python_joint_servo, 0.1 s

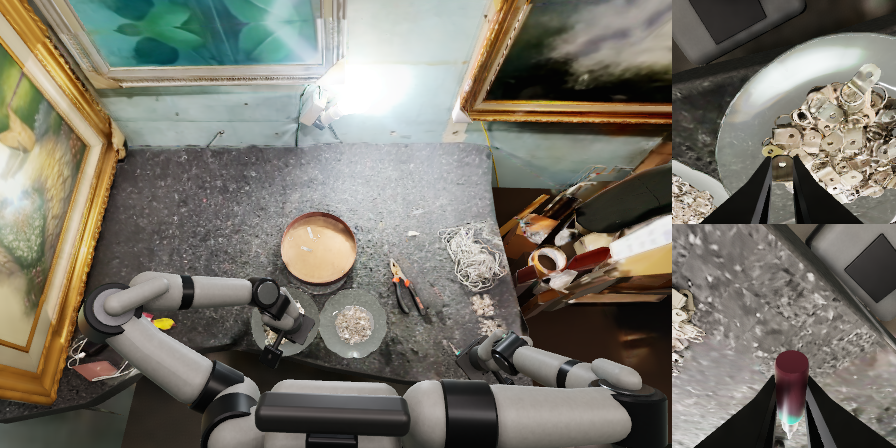R joints -75 81 -120 -109 -125 -20 4, 192 -319 41, 14 12 -98, -65 76 0, 16. L joints 51 140 66 -149 -23 -33 -47, 239 116 56, 2 0 -100, 42 91 1, 13. Camera -48 -11 1160, 48 3 -88, 5 -100 0
right.servo_j([-1.313, 1.419, -2.086, -1.908, -2.190, -0.345, 0.070])
right.gripper.move(0.016)
left.servo_j([0.897, 2.443, 1.154, -2.597, -0.406, -0.568, -0.825])
left.gripper.move(0.013)

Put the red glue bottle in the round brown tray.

right.gripper.move(0.003)
left.servo_j([0.896, 2.451, 1.154, -2.595, -0.394, -0.582, -0.827])
left.gripper.move(0.000)
